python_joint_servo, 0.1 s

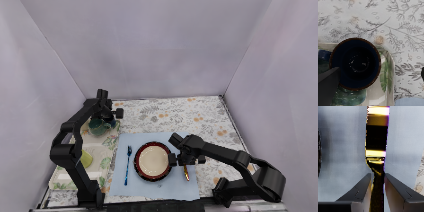R joints 45 83 47 -54 0 42, 153 -148 48, 0 0 -100, 6 -100 0, 11. L joints -1 109 87 -46 0 0, 443 295 112, 37 -1 -93, -2 -100 0, 86. Camera -71 -13 797, 66 -1 -75, -3 -100 -2
right.servo_j([0.793, 1.449, 0.821, -0.948, -0.002, 0.740])
right.gripper.move(0.011)
left.servo_j([-0.021, 1.902, 1.515, -0.805, -0.003, -0.004])
left.gripper.move(0.086)

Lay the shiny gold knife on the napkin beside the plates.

right.servo_j([0.863, 1.470, 0.840, -0.946, -0.004, 0.854])
right.gripper.move(0.000)
